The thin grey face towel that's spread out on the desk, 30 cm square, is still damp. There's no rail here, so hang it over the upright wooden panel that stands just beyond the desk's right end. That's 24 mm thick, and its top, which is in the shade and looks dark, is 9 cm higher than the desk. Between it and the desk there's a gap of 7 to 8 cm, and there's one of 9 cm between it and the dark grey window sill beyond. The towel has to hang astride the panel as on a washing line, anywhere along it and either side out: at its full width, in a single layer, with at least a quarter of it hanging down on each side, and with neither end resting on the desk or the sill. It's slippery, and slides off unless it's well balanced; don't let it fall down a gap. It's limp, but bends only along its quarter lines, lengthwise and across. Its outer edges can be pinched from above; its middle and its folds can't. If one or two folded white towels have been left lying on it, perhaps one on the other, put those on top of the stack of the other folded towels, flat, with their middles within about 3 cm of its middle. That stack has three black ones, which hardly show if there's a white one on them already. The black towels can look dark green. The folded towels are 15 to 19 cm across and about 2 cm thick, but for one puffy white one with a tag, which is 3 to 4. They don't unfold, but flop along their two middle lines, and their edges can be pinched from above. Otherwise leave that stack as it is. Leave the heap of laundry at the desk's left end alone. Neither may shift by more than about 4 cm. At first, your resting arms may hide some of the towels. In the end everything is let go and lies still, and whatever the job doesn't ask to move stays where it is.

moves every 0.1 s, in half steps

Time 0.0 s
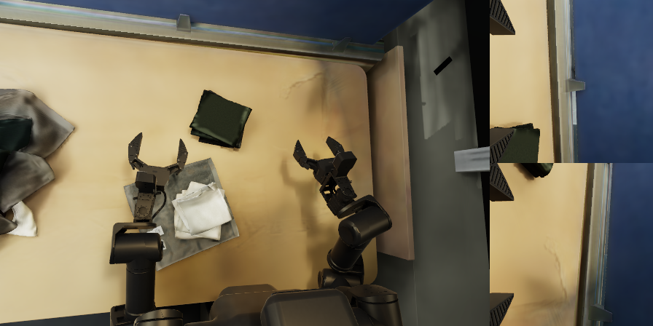C574 R616720297490558581599498514108e634714177 L495724296512527596599500488108e484714148

R477500481494496500493 L505502476490498495492
R452502463486492503493 L509502449479494489492
R448494469490492505494 L505494452481494491493e484486471
R462494470490494501489 L505492452483494491489e475484475
R456502462484494501492e544484534 L505498444479494491492
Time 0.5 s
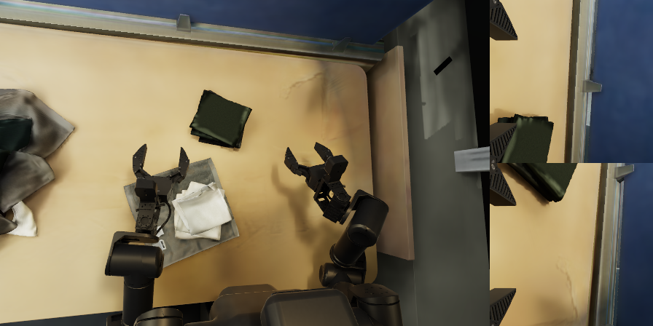C574 R605721288485565574598501519098e635713181 L498725285511541590599490493098e484712143

R460502466486494501494e532488530 L507498450481496491494
R452504461484492501490 L503494452481494491490e501494488
R444504457484490503492 L503498446477492489492e504496492
R448502469486492505494e543480518 L501496454484494493494
R454504467486492501490e563472518 L501494454484494493490
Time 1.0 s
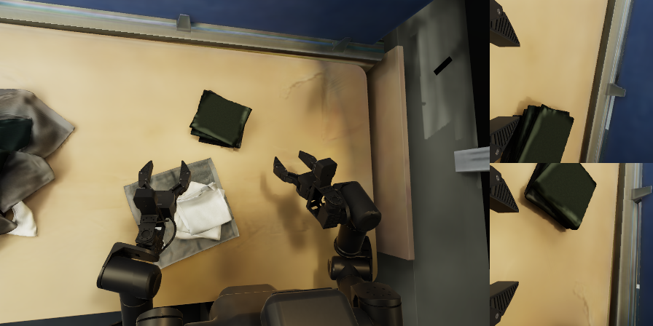C574 R593721279479574564597507525086e642710188 L500726272511557582598480500087e487712141

R452506459486490499492 L505498444477494489492
R452506463488492501494 L500492458483492491493e531512520
R450504463486492501490e538474528 L494492460486490493490e493506514
R446504457484490501492e542468536 L499502446477492491492
R458502464490490499494 L491504454480494493494
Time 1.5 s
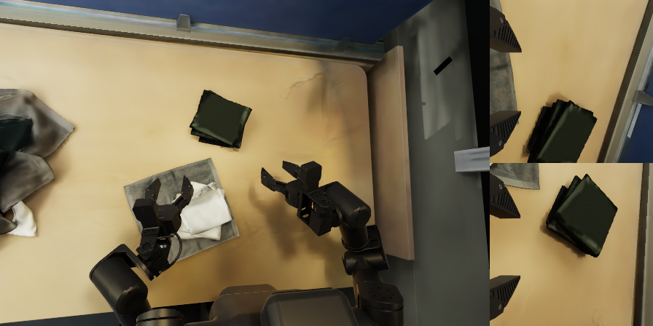C574 R581722269474581553595511530074e651704195 L504726258514569571595472509074e491714144

R452500465488492501490 L493502454479492491490e451490489
R444500459486492503492e533462546 L497504448477490489491e413468455
R454500465490490501494 L509512445477496491493
R454500461488490501491 L511510445479498489490
R446500457486492501492e511466551 L513504441477496487492e431452456
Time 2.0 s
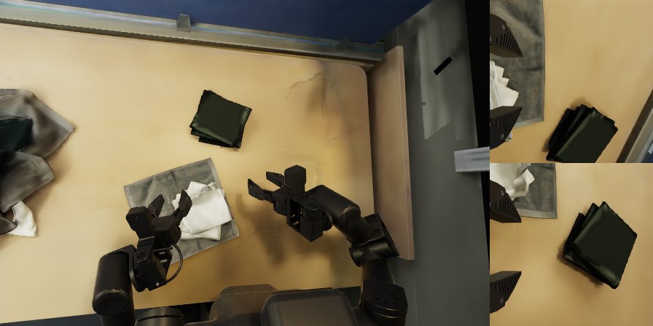C574 R568722259469586541592517534062e654698204 L504726246518579558591464521062e478708138

R456500464488492501494e509468548 L505506450479494491494e428450460
R454500465488490501490 L511506445480496493490
R452500465488492501492 L511504445477496491491
R452500465490492501494 L511502451479496491493e454454473
R473500481494494500500 L504502472490498495500e457458478
